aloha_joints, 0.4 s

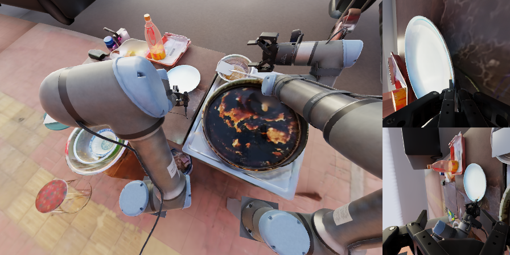R joints -85 -112 -105 1 150 59, 627 -99 331, 33 89 -30, -15 -27 -95, 88. L joints -72 -116 -109 -178 280 -81, 616 261 27, 74 5 -67, -67 -5 -74, 4. Camera 76 -1 759, 39 16 -91, 19 -98 -10
[-1.257, -2.021, -1.898, -3.105, 4.894, -1.419, 0.04, -1.484, -1.958, -1.832, 0.010, 2.612, 1.038, 1.00]

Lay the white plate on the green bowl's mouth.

[-1.257, -1.910, -1.830, -3.287, 4.893, -1.420, 0.00, -1.484, -1.958, -1.832, 0.010, 2.612, 1.038, 1.00]
